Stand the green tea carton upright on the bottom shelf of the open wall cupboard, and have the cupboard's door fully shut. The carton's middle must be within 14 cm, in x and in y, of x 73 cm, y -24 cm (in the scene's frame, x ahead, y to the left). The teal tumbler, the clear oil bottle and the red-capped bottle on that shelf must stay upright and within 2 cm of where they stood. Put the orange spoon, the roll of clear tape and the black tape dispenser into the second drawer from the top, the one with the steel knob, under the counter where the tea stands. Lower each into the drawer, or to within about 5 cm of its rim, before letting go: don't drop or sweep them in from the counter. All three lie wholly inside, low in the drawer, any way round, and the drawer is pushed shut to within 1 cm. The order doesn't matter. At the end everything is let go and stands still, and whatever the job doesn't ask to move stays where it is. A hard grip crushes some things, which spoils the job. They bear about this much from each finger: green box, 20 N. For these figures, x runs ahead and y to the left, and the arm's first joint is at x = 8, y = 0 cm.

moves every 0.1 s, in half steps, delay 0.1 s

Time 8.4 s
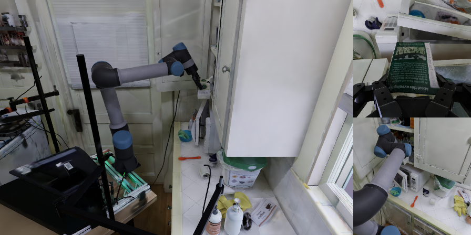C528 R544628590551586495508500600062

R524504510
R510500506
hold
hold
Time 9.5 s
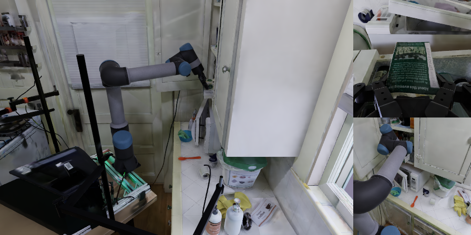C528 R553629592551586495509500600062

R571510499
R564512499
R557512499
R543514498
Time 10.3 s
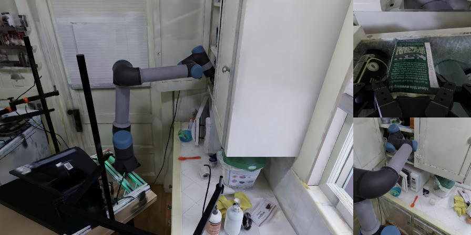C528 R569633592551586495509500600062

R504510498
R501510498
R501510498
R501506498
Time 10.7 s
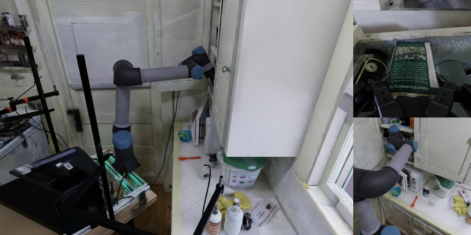C528 R570634592552585495509500600062

R501506498
R501506498501500503516
R501506498501500503516
R501506498499500502515
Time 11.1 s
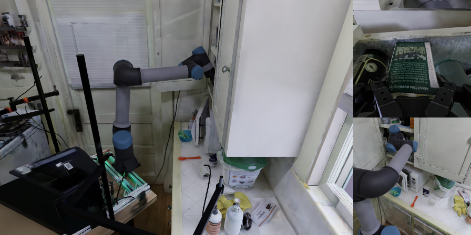C528 R570634592551586496508500600075

hold
hold
hold
hold
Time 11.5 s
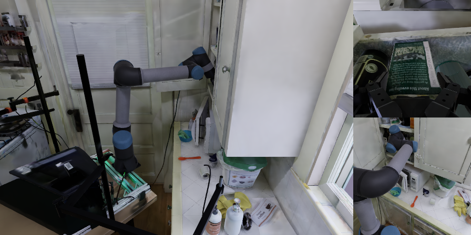C528 R570634592551586495509501600078

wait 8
R478496501
R457492502
R420484500503502499500
R401478500
R373480504508506498460
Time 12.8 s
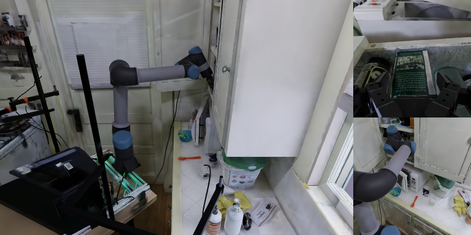C528 R556632592551586496509499600077

R360482510512510496460
R350490516520516494460
R349490517524518491460
R351494521527518491460
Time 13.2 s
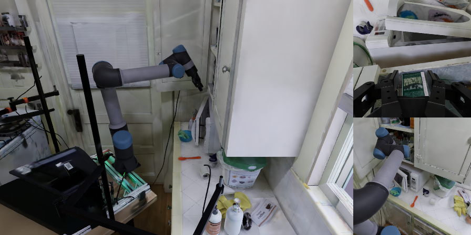C528 R533631595553585500517489598035

R352494524528518493464
R354496532528518493479
R353498537526518495493
R355500545526516495500
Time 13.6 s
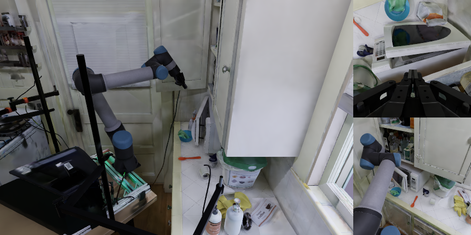C528 R507631600557582507527473592001

R359500550526516495500
R361500558528516496500
R363500564528516496499
R363500566527516498499
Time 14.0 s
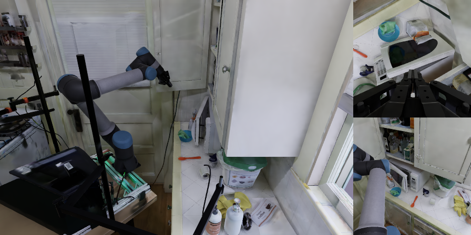C528 R482631610560579515535457583001

R365502567527516498499
R367504568527516498499
R367504568527514498499
R371504573528516496499
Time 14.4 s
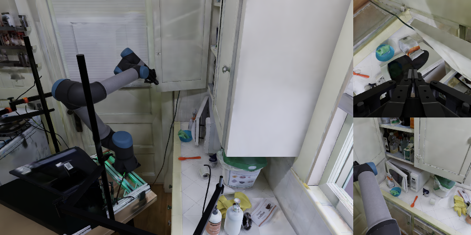C528 R458632622562575522542444572001

R375502578528518496499
R413500604529524492499
R447498625526526488499
R509496623522526488499
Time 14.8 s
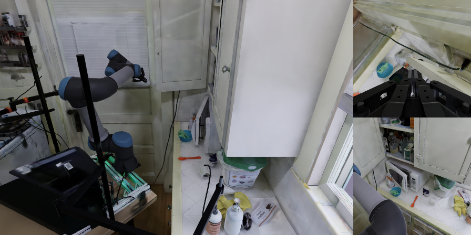C528 R441633640569568525548431555001

R546496605516522489499
R581494564510514495499
R589496538506506499499
R582496512
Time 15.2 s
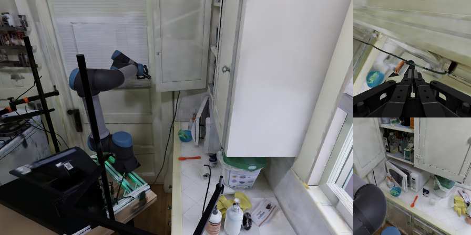C528 R453633654574563522550426545001

R569498510
R537496504
R517498503
hold
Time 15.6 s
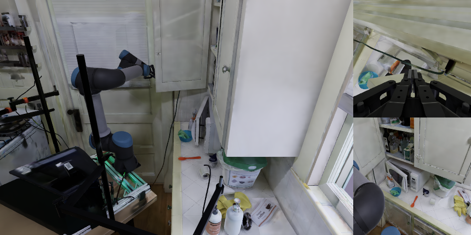C528 R460633655574563522550426545001

hold
R500496500
R500496500
R500496500
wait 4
R504498486498500499499
R509498470
R511500460496502500499
R510502457
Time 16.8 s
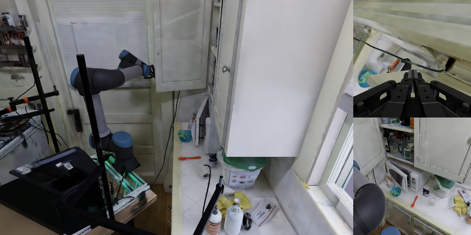C528 R461632651574563522549426545001

R512502453494502501499
R516504447494502501499
R519504442494504501499
R521506438496504500499
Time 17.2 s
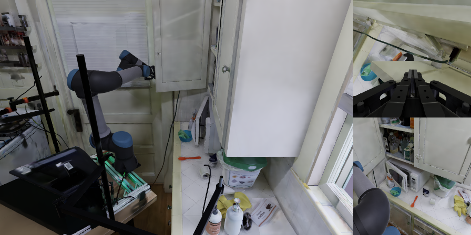C528 R464632641574564519551427546001

R527504430496504500499
R534504422497504501499
R541504415497506501499
R547506412499506502499
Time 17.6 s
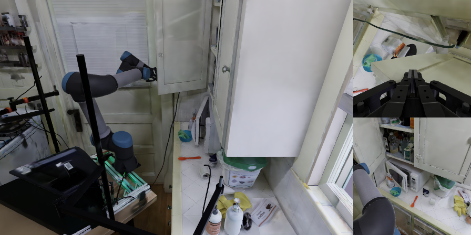C528 R469632630575564516552428546001

R554506411498506499499
R559504412500506500499
R562504414498506499499
R566504416499506502499
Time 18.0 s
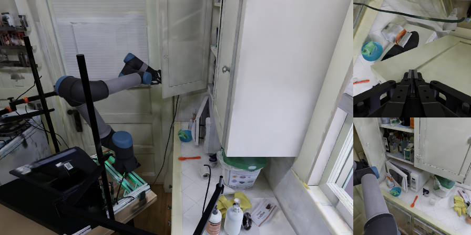C528 R479631614576564514554428543001

R570506421497506501499
R573506423499506502499
R577506428498506499499
R579506429500506500499
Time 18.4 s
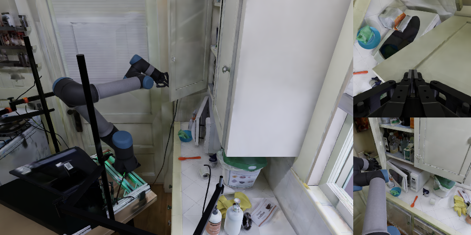C528 R492631600576564511555428542001

R582506435497506501499
R585506437499506502499
R588506444499506502499
R592504446500508500499
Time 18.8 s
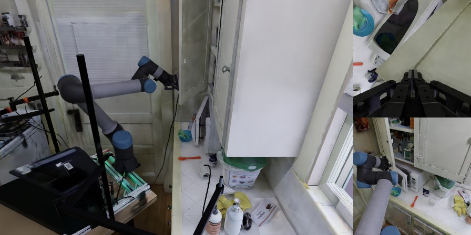C528 R509632588576564507557428539001

R591506455499508502499
R592504458499506502499
R586504466499504502499
R583504469500504500499
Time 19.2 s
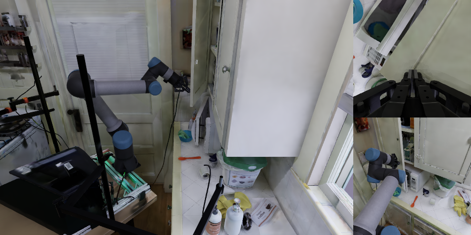C528 R523632581576564505558428537001

R576504476500506500499
R574504479
R565502486497504501499
R557502488
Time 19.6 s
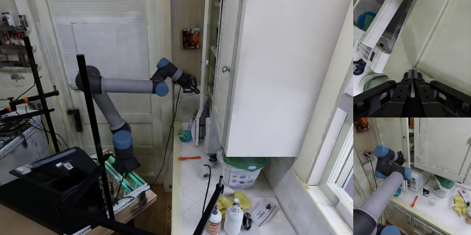C528 R537632577577564502559428536001

R551502489500504500499
R551502489
R545504492
R536504494
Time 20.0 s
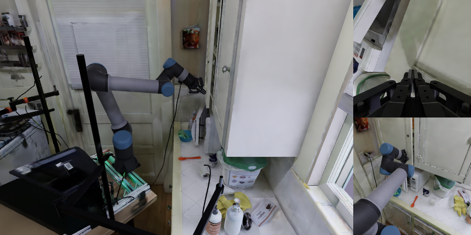C528 R545632576577564501560428535001

R528504496499502502499
R527502498
R521502496
R515504498
